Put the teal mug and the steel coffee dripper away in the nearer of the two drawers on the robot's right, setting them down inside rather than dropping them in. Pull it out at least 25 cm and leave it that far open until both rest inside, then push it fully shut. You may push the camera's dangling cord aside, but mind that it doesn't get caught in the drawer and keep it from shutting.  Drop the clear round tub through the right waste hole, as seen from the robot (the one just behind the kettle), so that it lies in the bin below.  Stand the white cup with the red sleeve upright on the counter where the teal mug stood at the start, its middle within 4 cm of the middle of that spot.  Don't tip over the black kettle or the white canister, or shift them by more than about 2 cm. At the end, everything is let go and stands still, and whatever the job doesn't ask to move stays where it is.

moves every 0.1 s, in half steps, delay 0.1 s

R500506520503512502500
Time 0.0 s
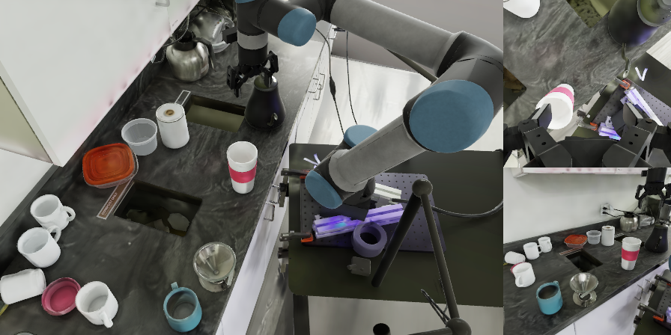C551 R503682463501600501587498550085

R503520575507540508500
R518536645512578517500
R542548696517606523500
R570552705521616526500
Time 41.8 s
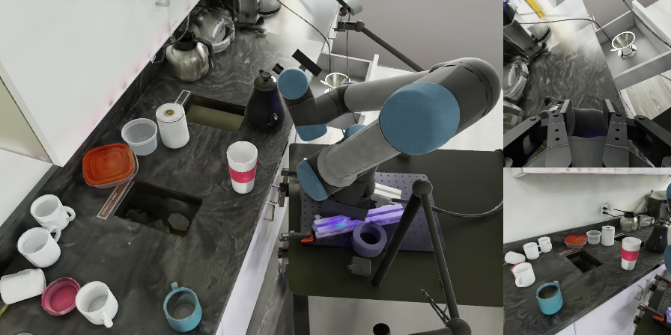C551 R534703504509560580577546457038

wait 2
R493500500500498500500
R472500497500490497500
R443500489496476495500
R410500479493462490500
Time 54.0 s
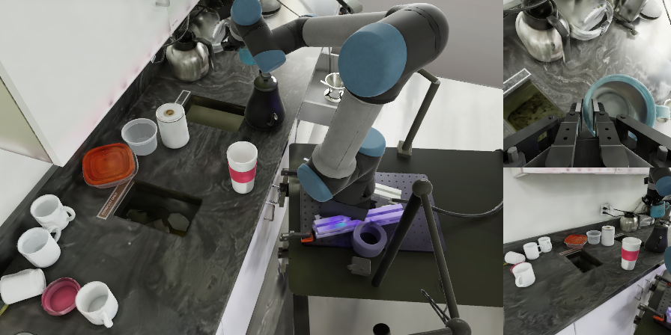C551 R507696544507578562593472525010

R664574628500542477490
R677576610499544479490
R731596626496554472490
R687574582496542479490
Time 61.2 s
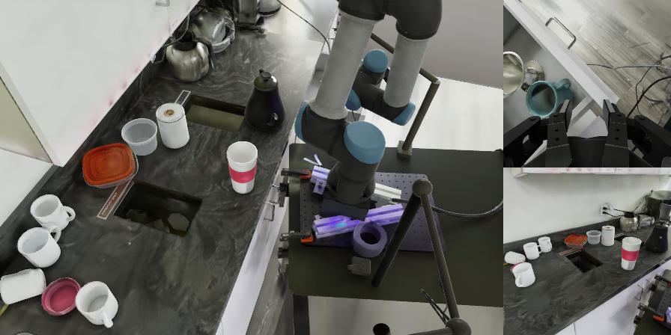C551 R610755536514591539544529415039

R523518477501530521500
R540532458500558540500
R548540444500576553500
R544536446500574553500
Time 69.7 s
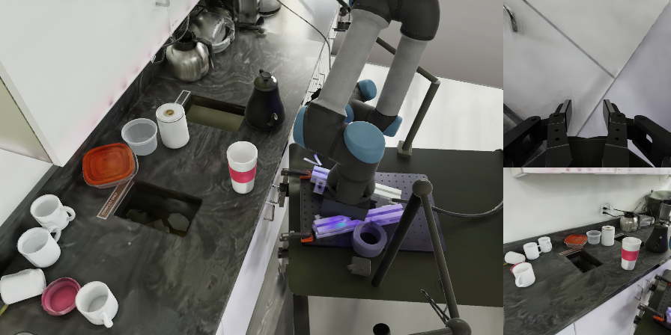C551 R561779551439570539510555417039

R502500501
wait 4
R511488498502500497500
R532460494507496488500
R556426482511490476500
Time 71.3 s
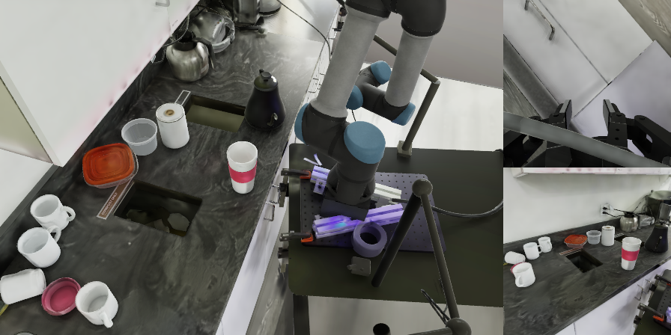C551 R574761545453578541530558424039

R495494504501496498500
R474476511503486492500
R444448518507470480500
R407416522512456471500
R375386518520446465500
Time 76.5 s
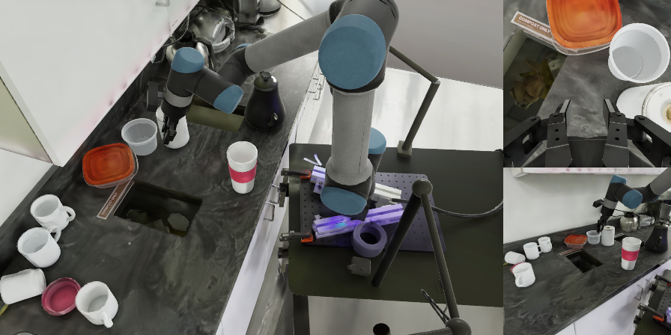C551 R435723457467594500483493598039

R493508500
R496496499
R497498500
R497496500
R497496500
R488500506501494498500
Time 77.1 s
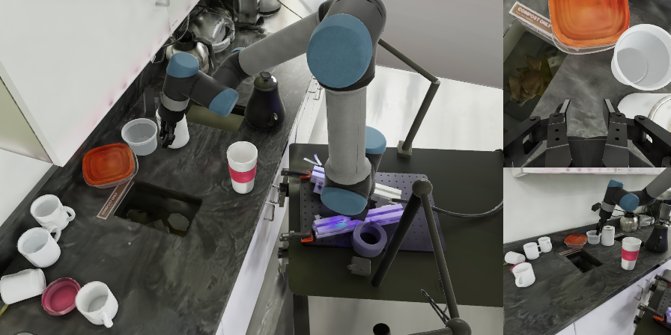C551 R434724457467594500481493598039

R465504523506482492500
R437510543511464486500
R422514556513454480500
R428518555512454481500
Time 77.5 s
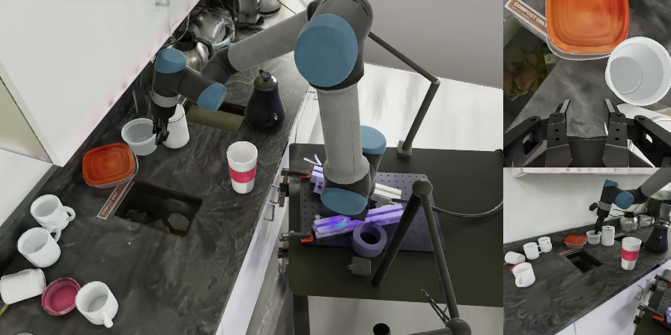C551 R425725463474596500463490592039

R448514541508468486500
R477510520503484492500
R495504506
hold
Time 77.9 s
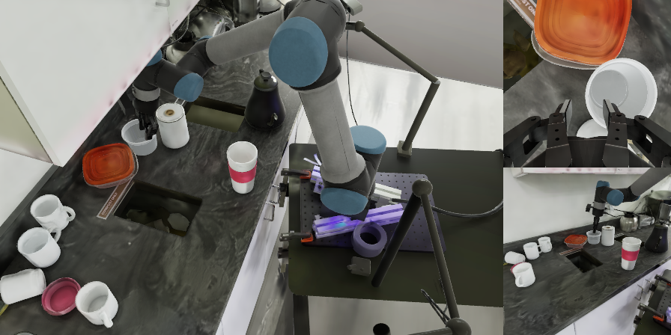C551 R418727468480598500449490586039

hold
hold
R499508502
R498516503
R496522502
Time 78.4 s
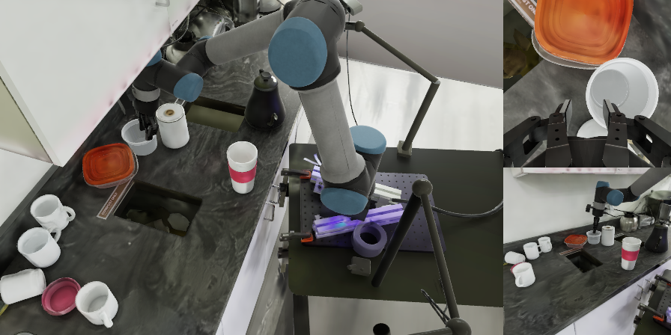C551 R418728468480598499449490586039

R496522502
R496524502
R496524499
R496526499
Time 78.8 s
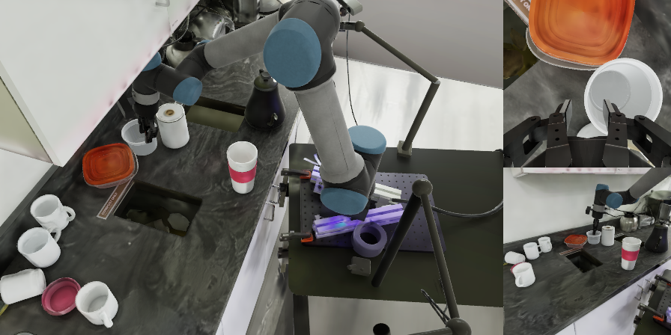C551 R417732468480598499449490586039

R497526498
R497526498
R497524498
R498516499
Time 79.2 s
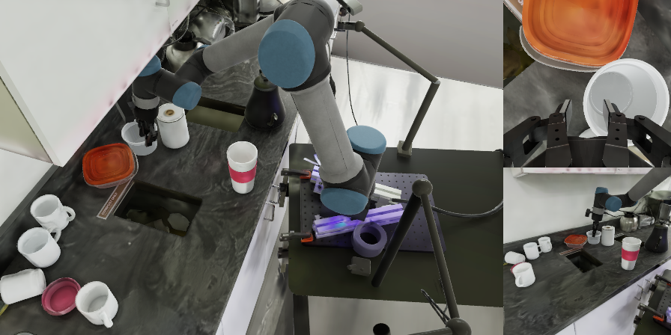C551 R416736469480598500449490586039

R500516497
R498516496
R498516496
R500512497
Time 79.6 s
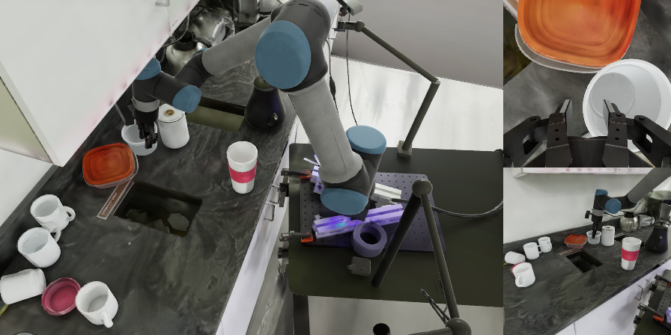C551 R416738468480598499449490586039

R498508499
R500508497
R500506497
R500504497502500501461
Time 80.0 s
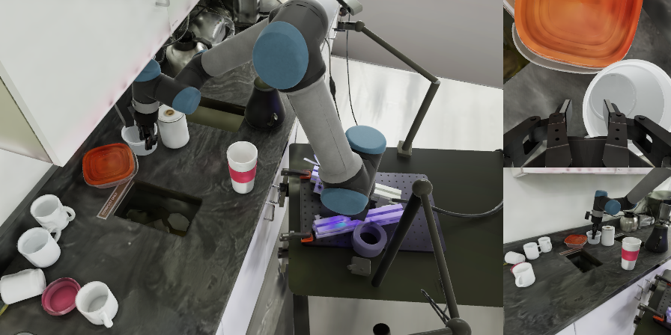C551 R416739468480598500450490586038

R500502497500500500461
R500502497500500500463
R501502498500500500479
R501502498500500500494
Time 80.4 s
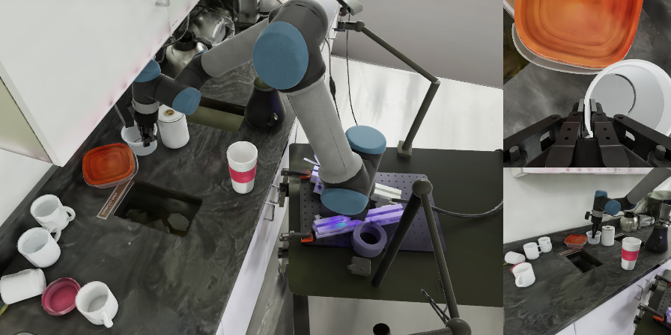C551 R415739468480598500450490586005

R501502498500500500495
R502502497498500499495
R502502497
R502502497
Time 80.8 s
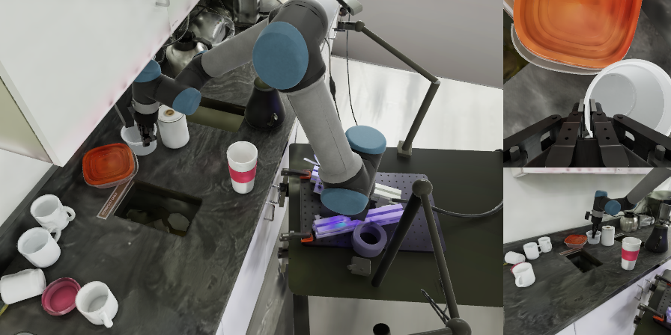C551 R415739468480598500450490586005

hold
hold
R501490498
R501480498
R501470498
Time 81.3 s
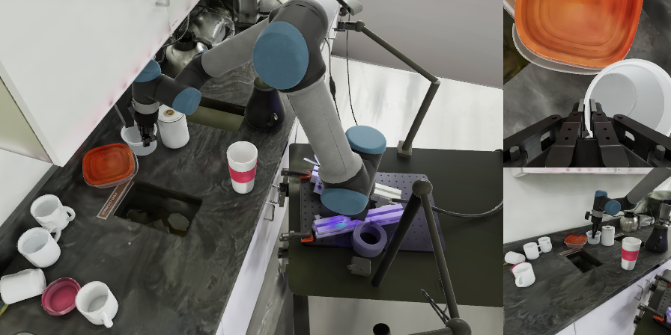C551 R416738468480598499450490586005

R500466500
R497474500
R497482500
R497490500
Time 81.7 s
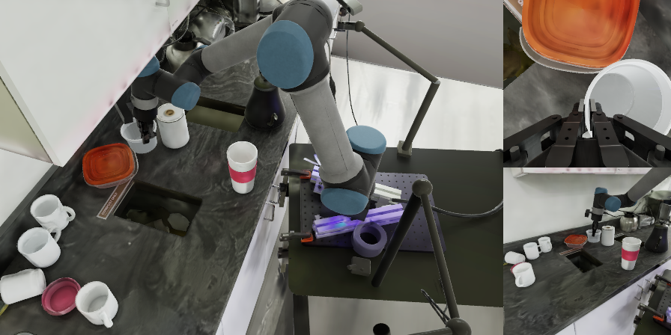C551 R416735468481598499450491586005

R497490500
R497492500
R497492500
R499494502
R499496502
hold
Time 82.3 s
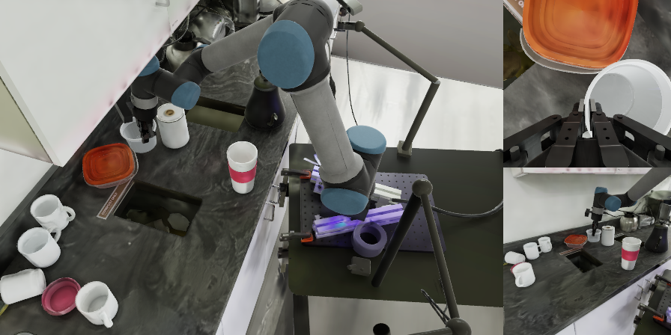C551 R416734468480598499450490586005

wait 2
R475474516507500510495
R430428545518502529495
R415408556523502535495
R444438538516502525495
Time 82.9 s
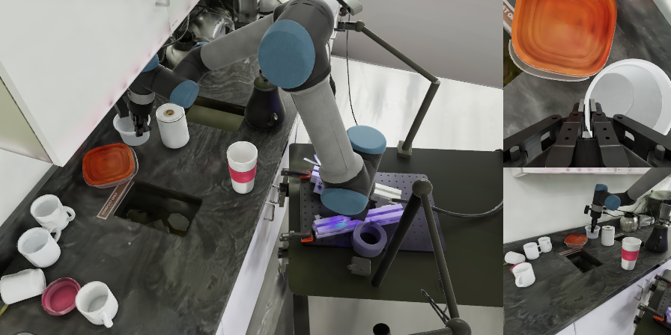C551 R405723475465593509453475585005

R485480513505500506495
hold
hold
hold
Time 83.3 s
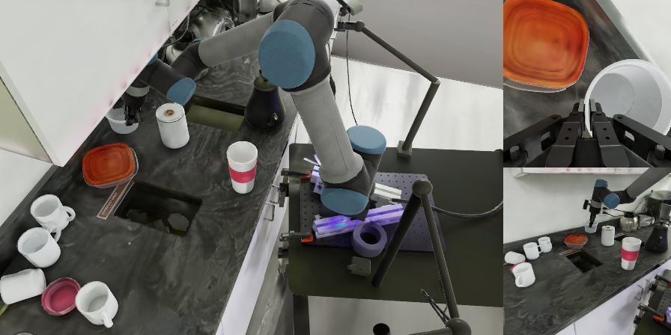C551 R404722475464593510453473584005

hold
R514496558504512505495
R548482678508540516495
R594468783512564527495
R578476711510548520495
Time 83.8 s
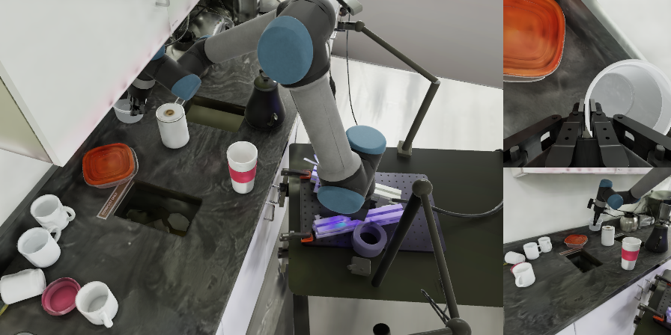C551 R411719501459589521473466590005

R566484644507532513495
R527494553504512505495
R523496543502510504495
R505498506
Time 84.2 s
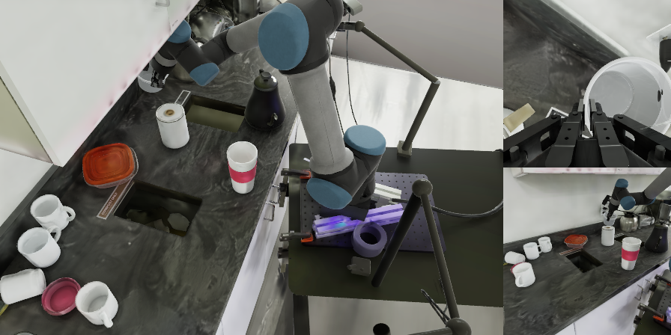C551 R419717517458586529487463592006

R503496510
R503496510
R502496511
R503496510
R502496511
R502496511
R502496511
R502496511
R502496511
R502496511
R502496511
R530510510497510498494
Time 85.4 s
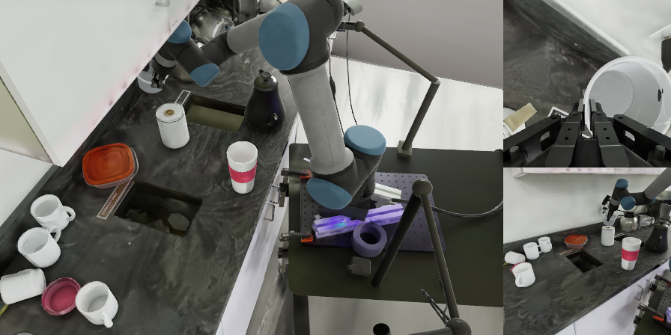C551 R419718517458586529488463592006

R602542505483526489494
R690580489467548477494
R745600466459562471495
R738596445459562471495
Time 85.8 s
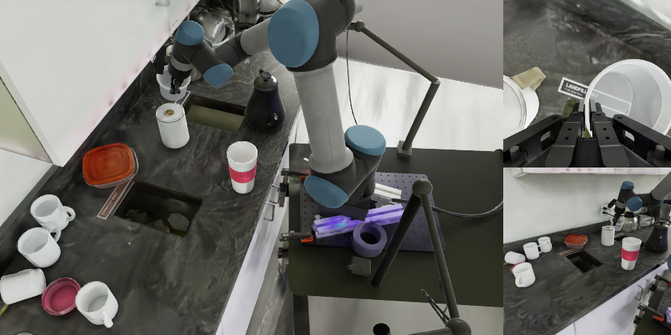C551 R451731513477595520511482598005

R673568451472546481495
R585534474486524489495
R524510495497506498495
R503502502
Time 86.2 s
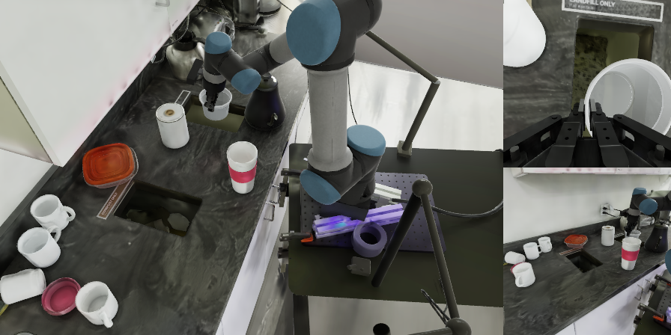C551 R467737508486598514525489596005

R503504500
R503504500
R503504500
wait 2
R502502501498500499533
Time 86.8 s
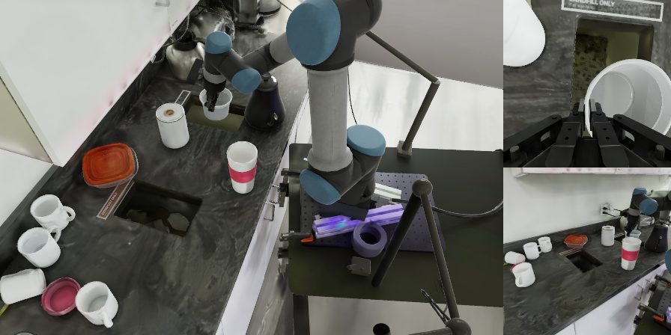C551 R467737508485598514524490596005

R502500501498500499533
R500500500500500500533
R500500500500500500520
R500494500500500500507
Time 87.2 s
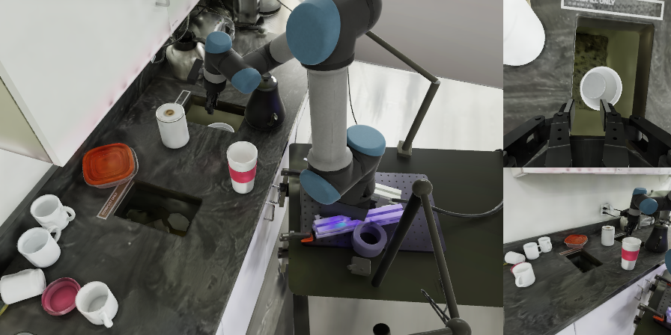C551 R467737508485598514524490596038

R501492498
R501482498
R501476498
R502468497
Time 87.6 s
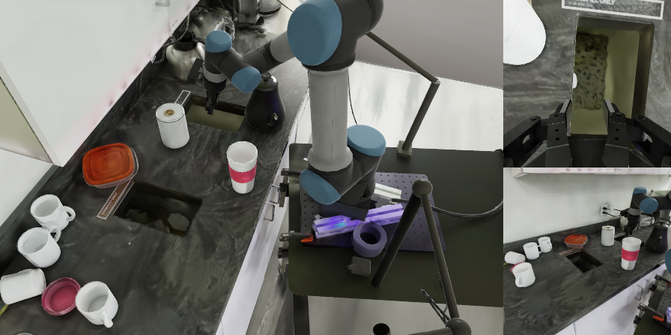C551 R468735508486598513524490597038

R502468497
R501476498
R500486500
R499494502
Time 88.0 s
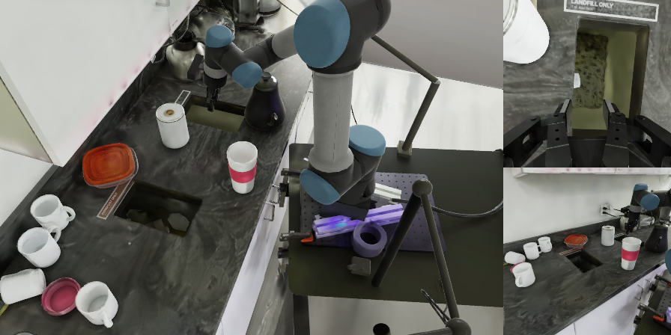C551 R468732507486598513524490597038

R499494502
R499494502
R499496502
hold
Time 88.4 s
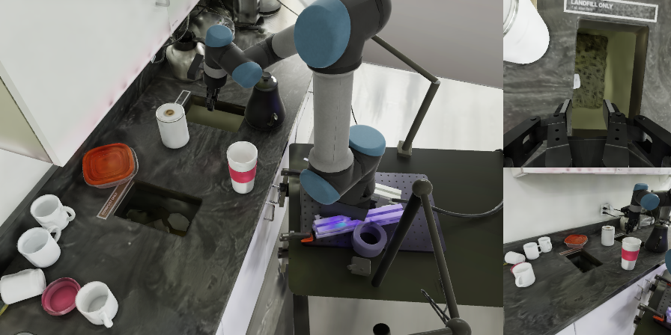C551 R468732507486598514524490596038

hold
hold
hold
R503490487
R509470452497496498500
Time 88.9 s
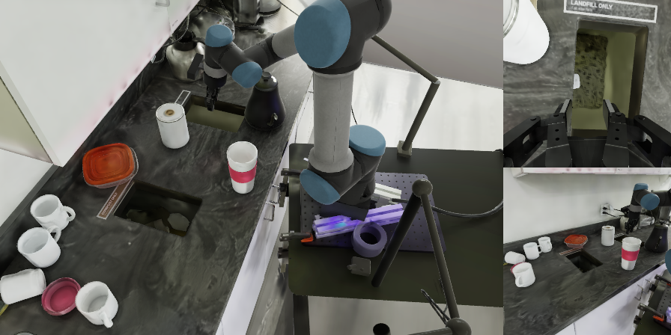C551 R468731507486598514524490596038

R522446399490490493500
R540426349486482489500
R560416316481480488500
R579416304481478488500
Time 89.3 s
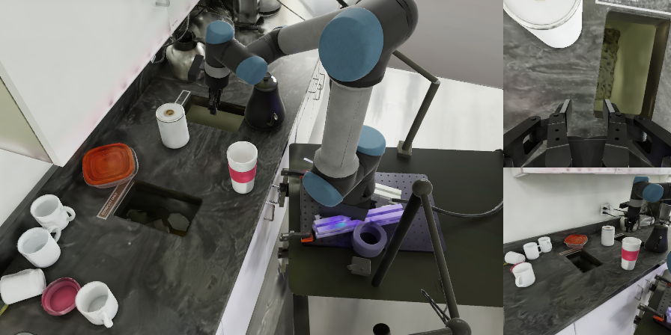C551 R477717481491600504515498599038

R595426306483480487500
R599440327485480486500
R588458361487484487500
R559476409490488493500
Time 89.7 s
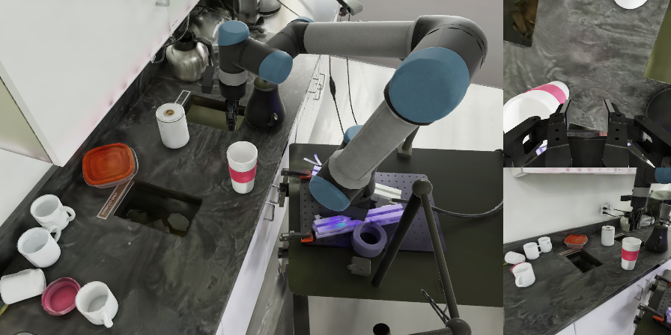C551 R493706453499600494504506600038

R530492455495494496500
R509500484
R502504494
R502504494
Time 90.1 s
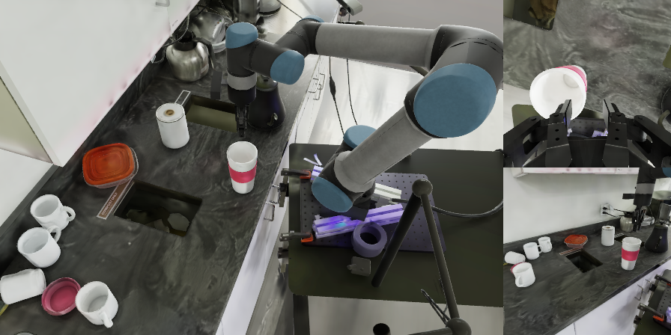C551 R495705449499600493503507600038

R502504494
R502504494
R501504496
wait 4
R498508499
R500516497
R500522497
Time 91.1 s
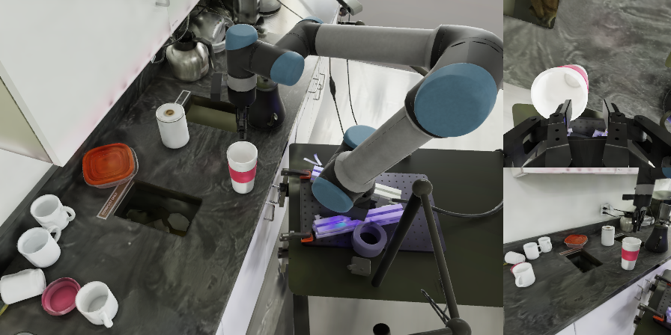C551 R495707449500600493502507600038

R500524497
R498524499
R498524499
R498522499
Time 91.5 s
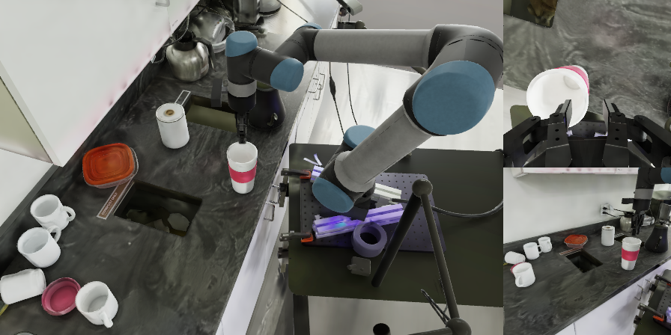C551 R495711448500600493502507600038

R498522499
R500522497
R500524497
R500522497
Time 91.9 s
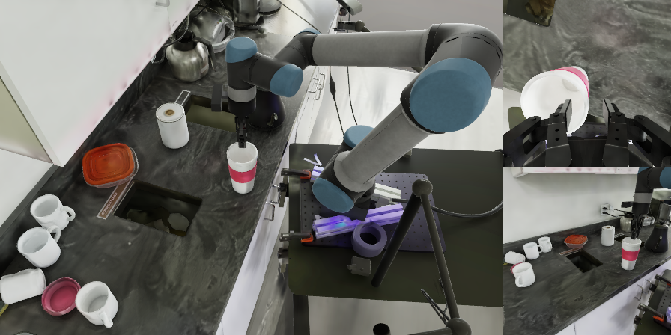C551 R495716448500600493502507600038

R498520499
R498514499
R498512499
R498508499
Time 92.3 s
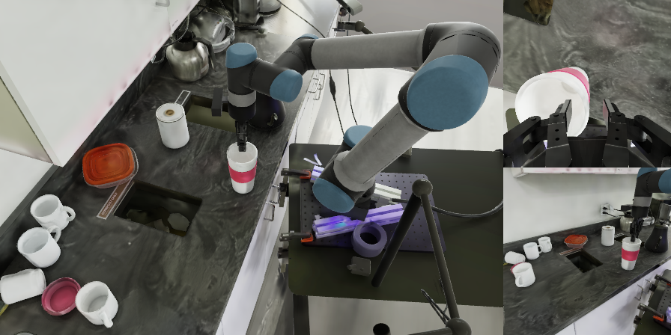C551 R495718447500600493502507600038

R497506500
R499502502500500500462
R499500502500500500462
R500500500500500500463
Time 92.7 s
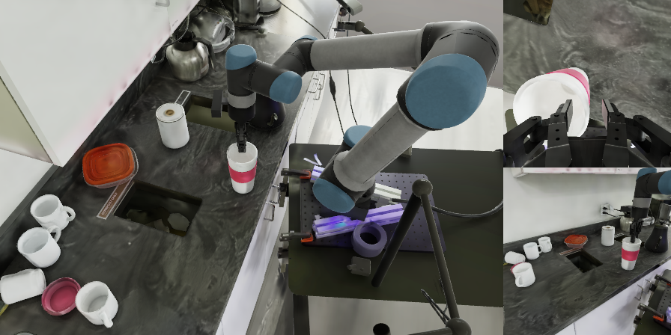C551 R495719447500600493502507600021

R500500500500500500479
R500500500500500500493
R500500500500500500493
R500500500500500500493
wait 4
R500488500
R500476500
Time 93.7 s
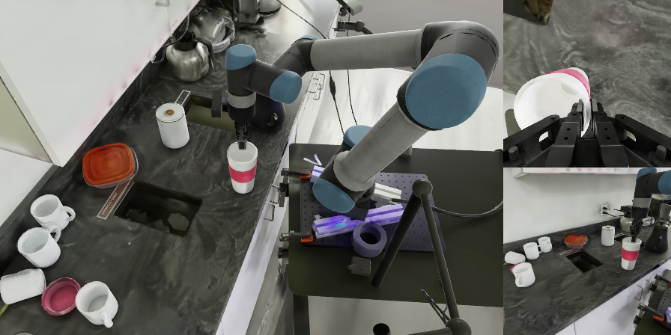C551 R495719447500600493502507600008

R500468500
R499468502
R499466502
R498464503
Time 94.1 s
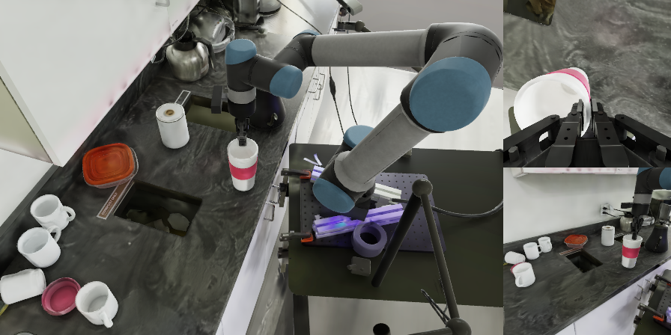C551 R495714447501600492502508600008

R498474503
R496486502
R499494502
R499494502
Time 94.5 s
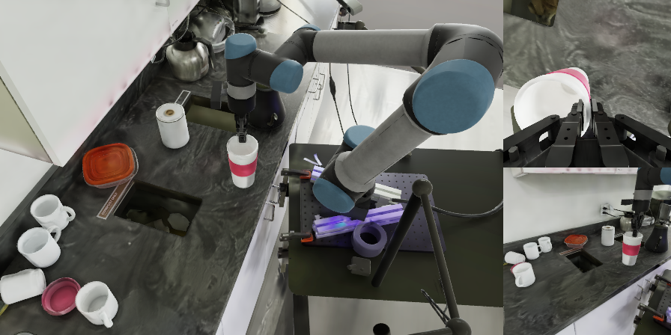C551 R495711447500600493502507600008

R498494503
R498496503
R499498502
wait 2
R492496497500498500493
R471488483500490500493
R439478461500478500493
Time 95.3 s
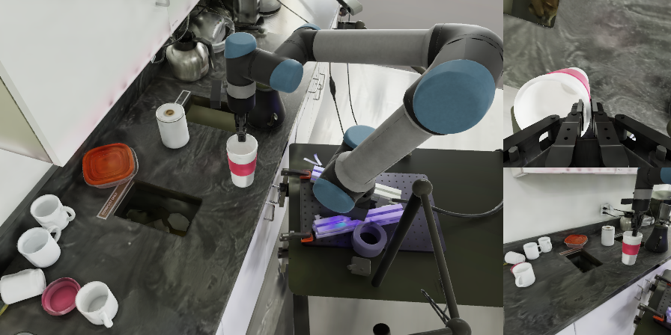C551 R492709446500600493499507600008

R407472431500464500493
R382470397500454500493
R367472358500448500493
R362478319500442500493
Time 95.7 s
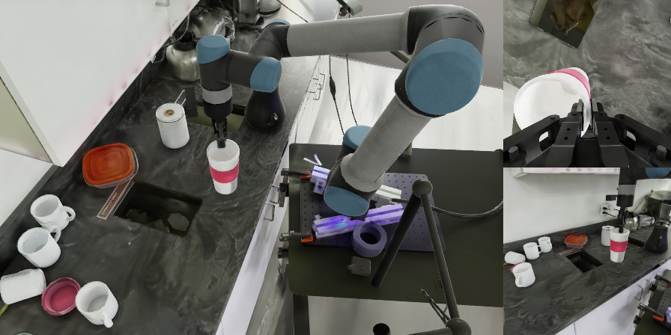C551 R474704431502600493475507597008

R371490280500438500493
R388504251500438500493
R417518230501440498493
R446528225501444498493
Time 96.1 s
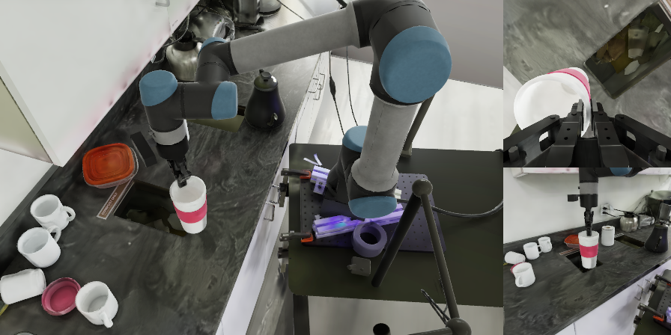C551 R452704382504600495438507578008

R477534236501448498493
R502536270498456499493
R514532320498466499493
R516524384500478500493
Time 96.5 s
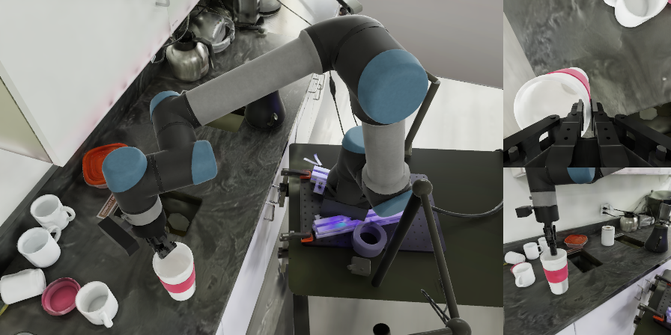C551 R451709346505600495421507561008

R508512446501490498493
R505506484
R502504497
R502504497
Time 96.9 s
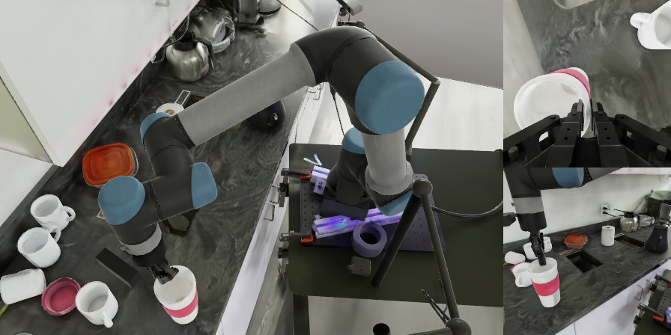C551 R452710340506600496418507557008

R501504498
R501504498
R501504498
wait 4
R501508498
R501516498
R501524498
R500528500
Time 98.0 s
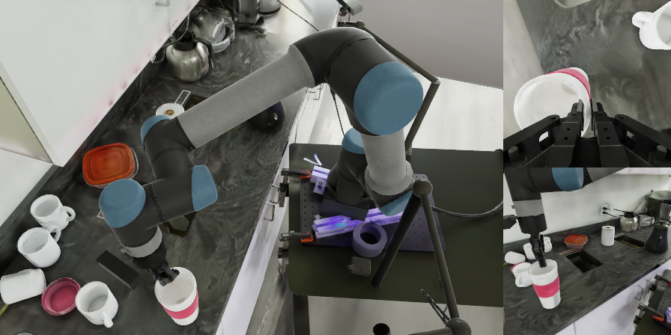C551 R452713340506600496418507557008

R500524500
R500520500
R500514500
R502514501
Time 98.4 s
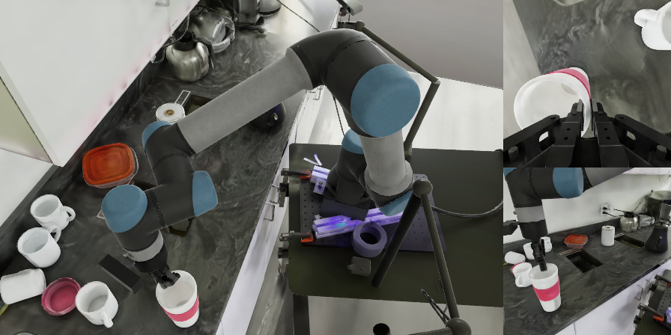C551 R451716340506600496418507557008

R502508501
R502506501
R500502500500500500531
R500502500500500500531
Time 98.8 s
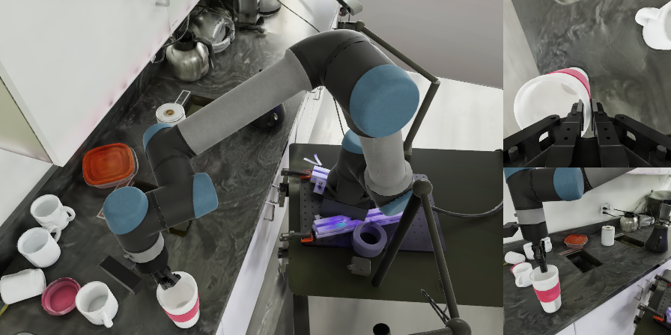C551 R452717340506600496418507557008

R500500500500500500531
R500500500500500500518
R500496500500500500505
R500492500
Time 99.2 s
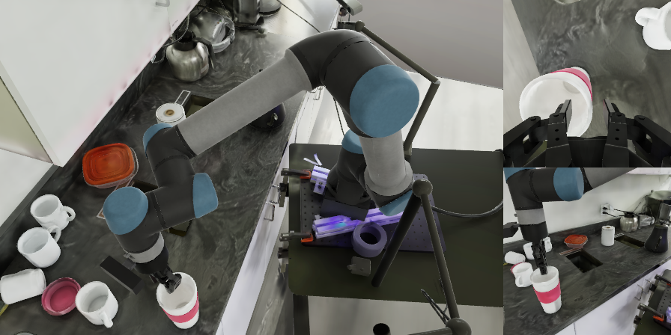C551 R452717340506600496418507557038

R499482502
R499472502
R499466502
R498464503
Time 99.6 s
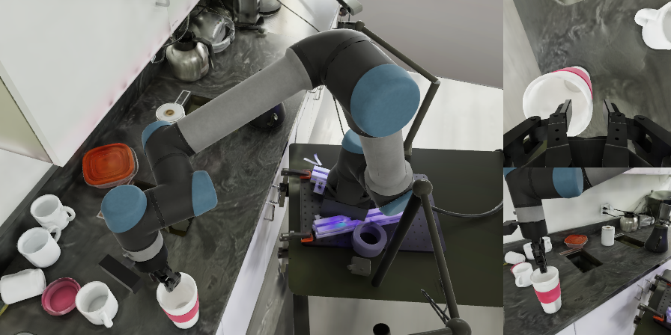C551 R452714340507600496418508557038

R498464503
R496462502
R495462504499502502540
R495462504499502502540
